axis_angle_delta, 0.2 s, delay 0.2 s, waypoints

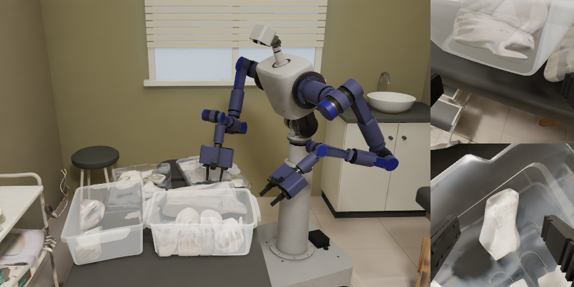R 414 101 79, 19 17 -97, 82 -57 6, 55. L 308 435 126, 81 2 -58, 2 -100 -1, 82. Camera 976 1681 863, -32 -88 -34, -94 34 0

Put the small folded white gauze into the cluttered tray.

right position: 0.3 -0.1 -3.9; rotation: -0.41 0.90 -0.11 0.4; gripper: 5.4
left position: 0.0 0.0 0.0
